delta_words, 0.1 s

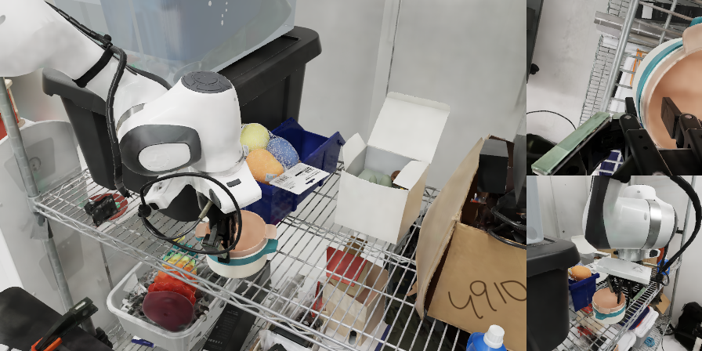R -67 597 657, 3 99 10, 25 -10 96, 30. Camera 672, 0 55 83, 100 0 0

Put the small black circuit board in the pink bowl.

R left 1 up 11 near 1 tipaway 0 open 1
